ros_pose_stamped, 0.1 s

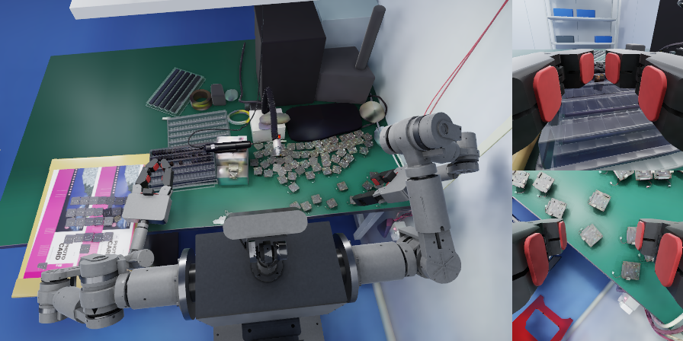R 368 -462 110, 33 27 -90, 63 -78 -1, 106. L 617 410 93, 98 -18 -2, -18 -98 -4, 14. Camera -160 24 1284, 50 -3 -87, -10 -99 -2
right_pose: {position: {x: 0.3682, y: -0.4622, z: 0.1099}, orientation: {x: -0.920, y: -0.325, z: -0.205, w: 0.076}}
right_gripper: {position: 0.1060}
left_pose: {position: {x: 0.6173, y: 0.4099, z: 0.0927}, orientation: {x: 0.709, y: -0.077, z: 0.699, w: 0.050}}
left_gripper: {position: 0.0142}

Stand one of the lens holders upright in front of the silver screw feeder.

right_pose: {position: {x: 0.3682, y: -0.4624, z: 0.1098}, orientation: {x: -0.920, y: -0.325, z: -0.205, w: 0.076}}
right_gripper: {position: 0.1057}
left_pose: {position: {x: 0.6249, y: 0.4110, z: 0.0908}, orientation: {x: 0.710, y: -0.080, z: 0.698, w: 0.046}}
left_gripper: {position: 0.0000}
